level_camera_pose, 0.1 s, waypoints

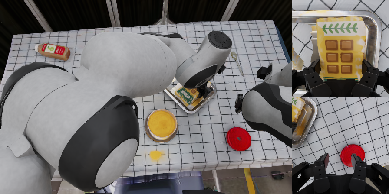R 349 618 195, 0 100 0, 94 0 -33, 46. L 201 737 337, 0 100 1, 65 0 -76, 73. Camera 779, 0 93 38, 100 0 0
R587655299500600500594500467046 L550684334500600501565500424073

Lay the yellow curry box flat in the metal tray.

R587654299499600500594500466046 L550685334500600500566500425033
